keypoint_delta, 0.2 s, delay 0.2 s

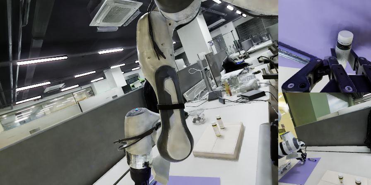R -151 396 475, -32 94 11, -34 -1 -94, 23. Camera 425, -2 5 100, 92 39 0

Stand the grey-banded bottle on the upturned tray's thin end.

R541458539548513461565514505
